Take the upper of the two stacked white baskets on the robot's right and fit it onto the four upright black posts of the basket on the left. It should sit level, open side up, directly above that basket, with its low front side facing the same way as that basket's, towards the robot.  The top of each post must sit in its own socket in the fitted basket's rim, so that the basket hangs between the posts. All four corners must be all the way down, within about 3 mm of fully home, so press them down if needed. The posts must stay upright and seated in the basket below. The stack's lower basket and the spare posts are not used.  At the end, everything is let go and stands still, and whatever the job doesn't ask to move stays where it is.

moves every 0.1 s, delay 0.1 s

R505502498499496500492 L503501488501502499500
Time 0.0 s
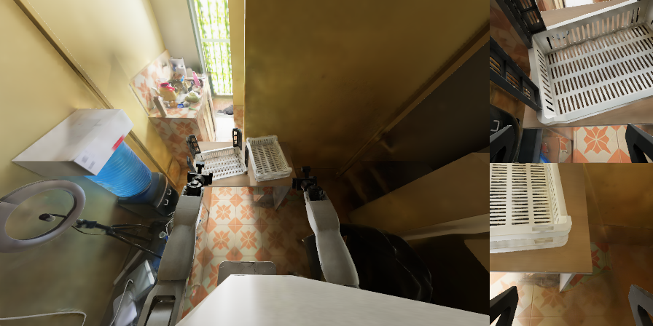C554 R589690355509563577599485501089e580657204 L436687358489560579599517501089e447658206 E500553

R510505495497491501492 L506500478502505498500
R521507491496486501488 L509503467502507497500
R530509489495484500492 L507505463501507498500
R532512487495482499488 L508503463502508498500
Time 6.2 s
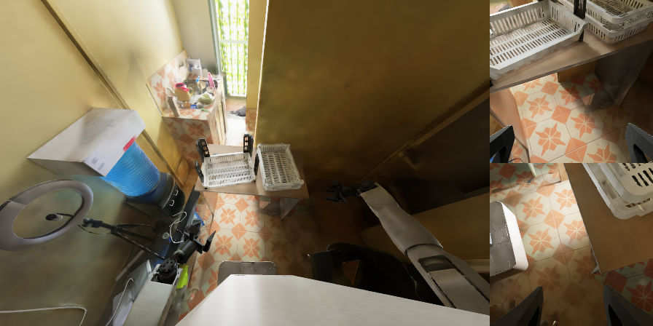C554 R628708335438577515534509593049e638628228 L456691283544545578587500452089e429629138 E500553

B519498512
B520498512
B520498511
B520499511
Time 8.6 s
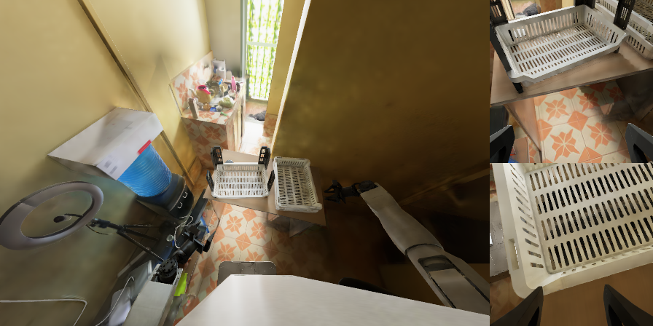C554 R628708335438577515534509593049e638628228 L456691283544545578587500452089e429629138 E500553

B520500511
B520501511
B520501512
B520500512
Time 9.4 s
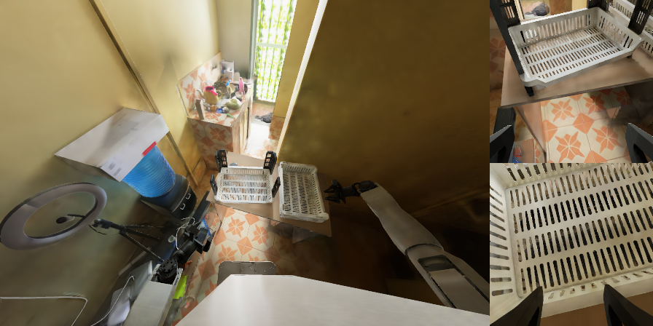C554 R628708335438577515534509593049e638628228 L456691283544545578587500452089e429629138 E500553

B520500511
B520500511
B520500511
B520500511
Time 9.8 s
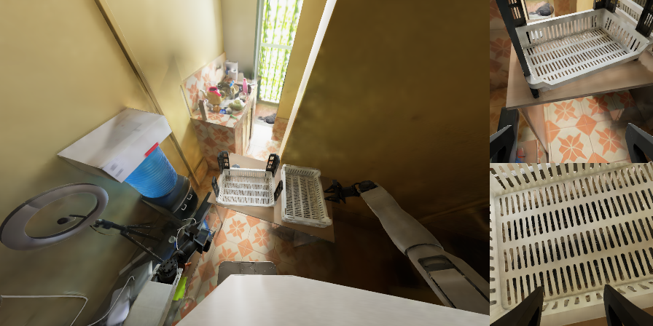C554 R628708335438577515534509593049e638628228 L456691283544545578587500452089e429629138 E500553

B520500512
B520500512
B520500512
B520500512
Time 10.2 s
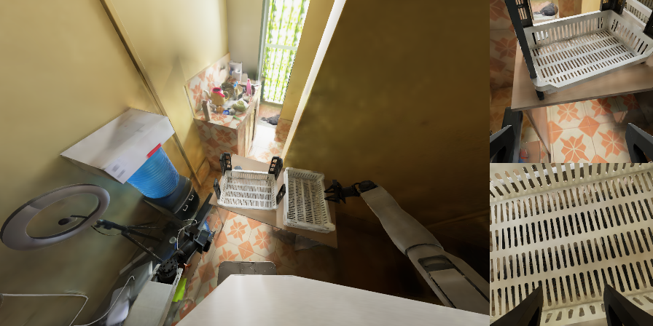C554 R628708335438577515534509593049e638628228 L456691283544545578587500452089e429629138 E500553

B520500511
B520500511
B520500511
B520500511
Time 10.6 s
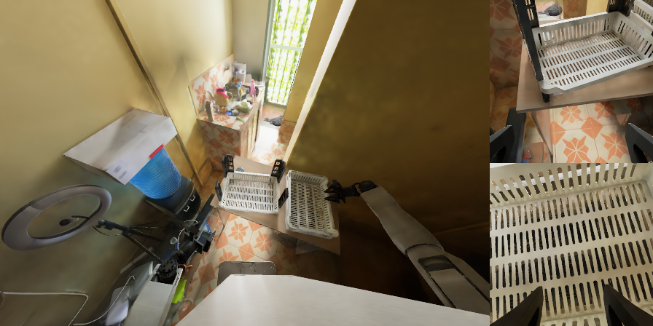C554 R628708335438577515534509593049e638628228 L456691283544545578587500452089e429629138 E500553

B520500512
B520500512
B520500512
B520500511
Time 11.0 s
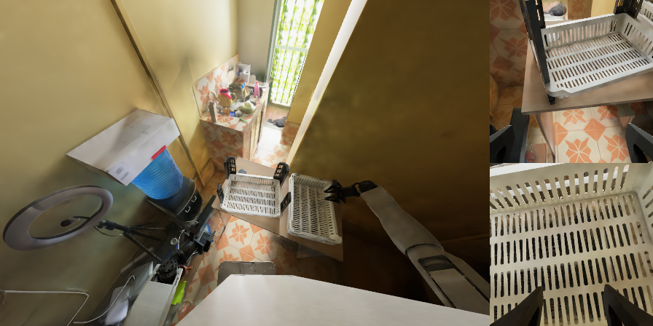C554 R628708335438577515534509593049e638628228 L456691283544545578587500452089e429629138 E500553

B520500511
B520500511
B520500512
B520500512
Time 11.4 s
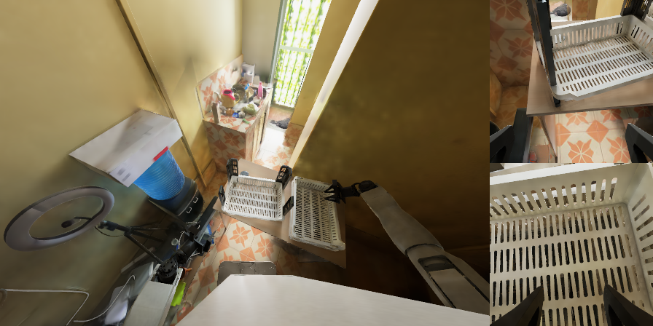C554 R628708335438577515534509593049e638628228 L456691283544545578587500452089e429629138 E500553

B520500512
B520499512
B520499511
B520499511
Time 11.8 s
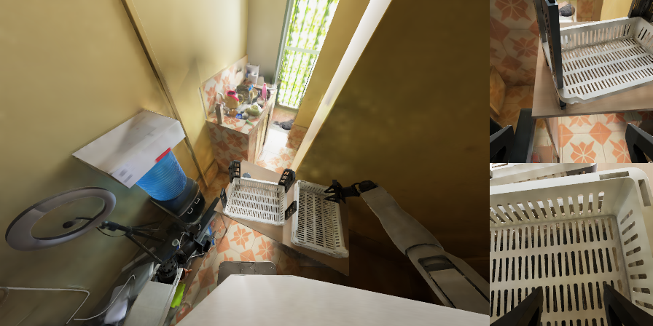C554 R628708335438577515534509593049e638628228 L456691283544545578587500452089e429629138 E500553

B520500511
B520500512
B520500512
B521500512
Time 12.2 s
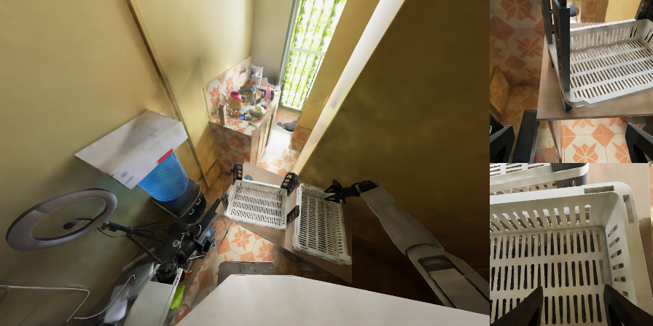C554 R628708335438577515534509593049e638628228 L456691283544545578587500452089e429629138 E500553

B521500511
B521500511
B520500511
B520500512
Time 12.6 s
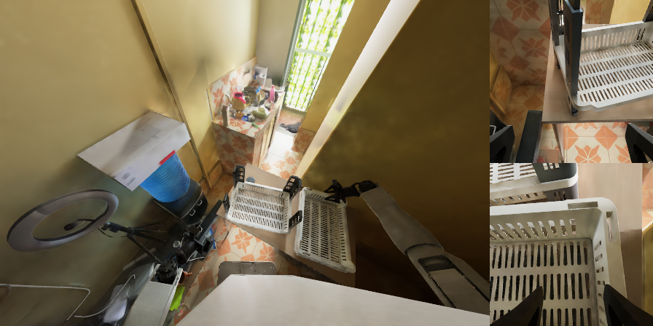C554 R628708335438577515534509593049e638628228 L456691283544545578587500452089e429629138 E500553

B520500512
B520499512
B520499512
B515500508
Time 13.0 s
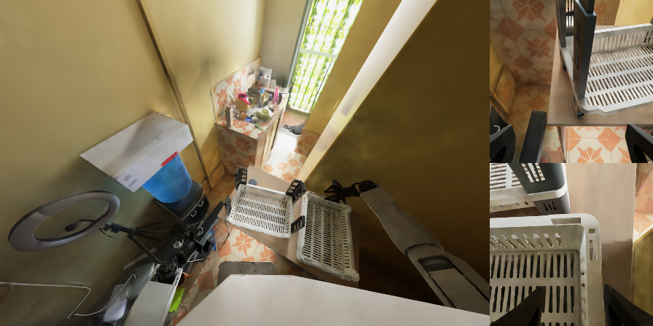C554 R628708335438577515534509593049e638628227 L456691283544545578587500452089e429629138 E500553

B510500504
B506501502
hold
hold
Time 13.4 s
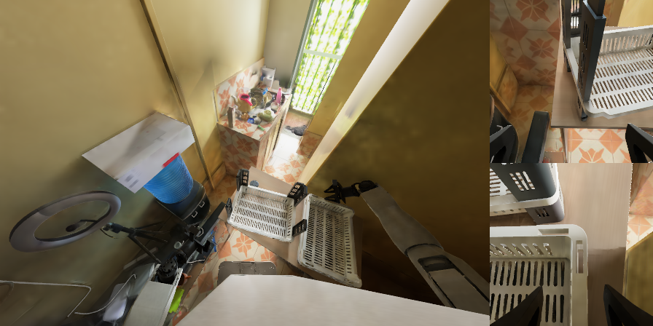C554 R628708335438577515534509593049e638628228 L456691283544545578587500452089e429629138 E500553

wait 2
R505512499
R510524498
R509519499
R499518500
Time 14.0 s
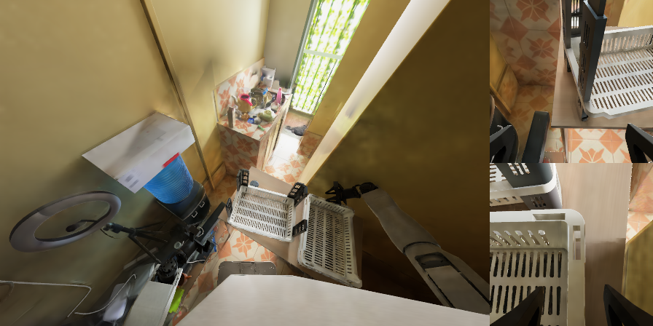C554 R632713334438577515534510593049e637628230 L456691283544545578587500452089e429629138 E500553

R498517502
R501518503
R500516501
R500512502
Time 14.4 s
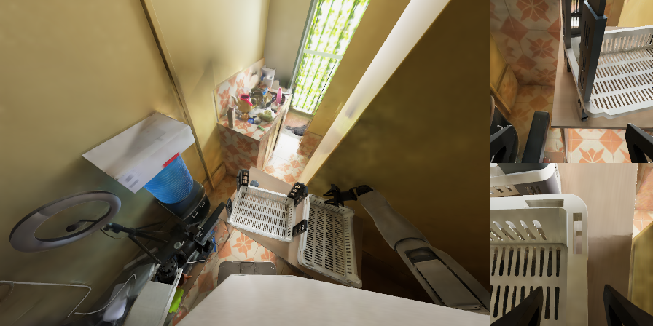C554 R632720333438577515534510594049e633630233 L456691283544545578587500452089e429629138 E500553

R500509502
R500508502
R499508502
R499508502
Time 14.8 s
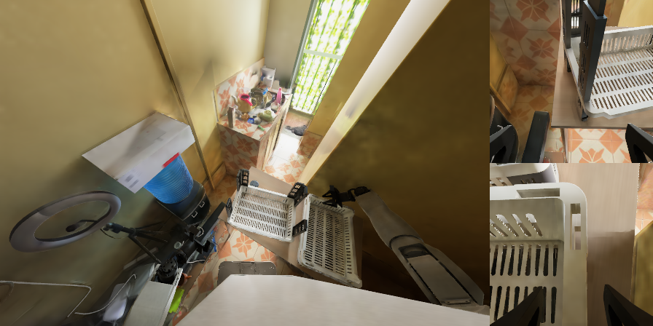C554 R632724334438577515534510593049e631631236 L456691283544545578587500452089e429629138 E500553

R499507502
R499505502
R500503501
hold
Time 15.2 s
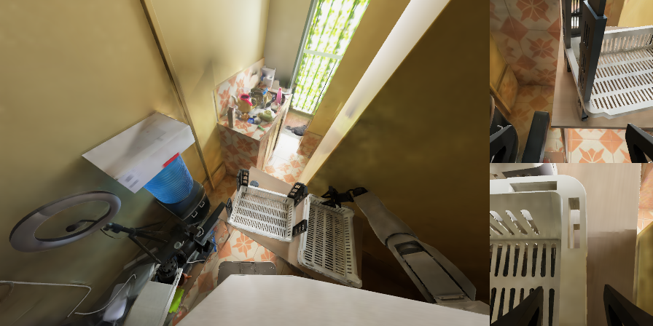C554 R632726334438577515534510593049e629632238 L456691283544545578587500452089e429629138 E500553

hold
hold
hold
R500500501500501500460
R499500500499501500460
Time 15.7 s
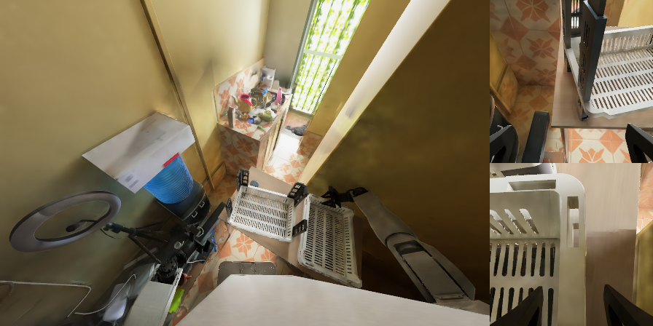C554 R632726334438577515534509593042e629632238 L456691283544545578587500452089e429629138 E500553

R499500500499500500465
R500500500500500500479
R500500501500500500479
R499500500500500500479
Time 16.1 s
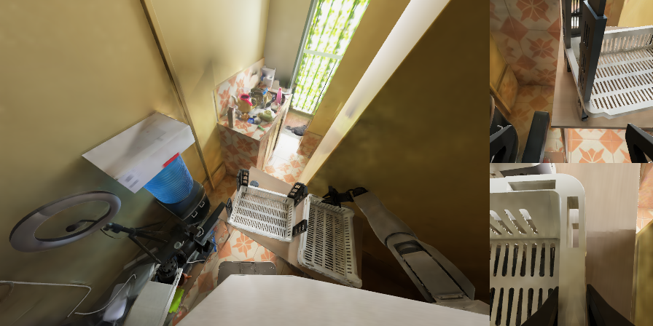C554 R632726334438577515535510593021e629632238 L456691283544545578587500452089e429629138 E500553

R502494499499500500490
R505489497
R508475497499500501490
R513463494
R516456494
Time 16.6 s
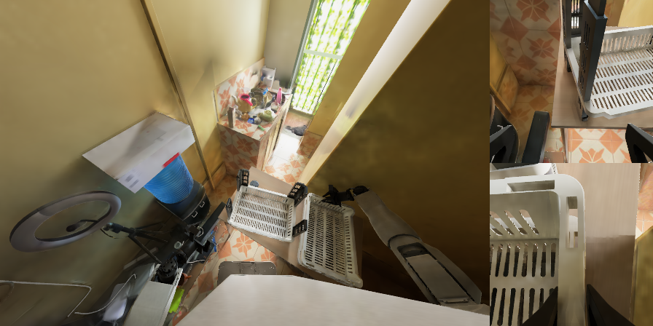C554 R632721334438577514534510593021e632631235 L456691283544545578587500452089e429629138 E500553

R514456494
R508457494
R505457495
R503474496
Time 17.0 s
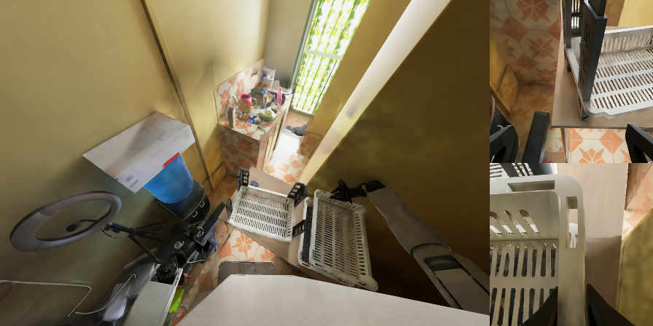C554 R636704333438577515535510593021e640626228 L456691283544545578587500452089e429629138 E500553

R503490496
R501499496
R499501497
R498500498
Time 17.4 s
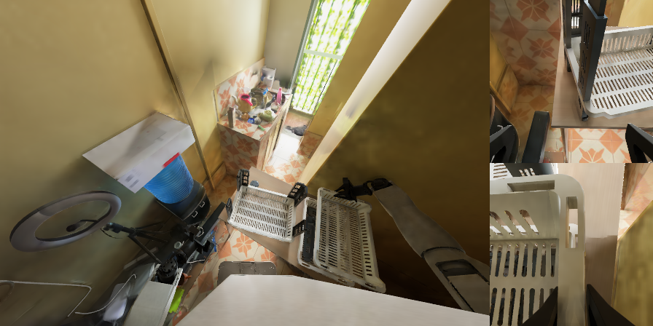C554 R638699333439578515535510593021e643623225 L456691283544545578587500452089e429629138 E500553

R499499499
hold
hold
hold
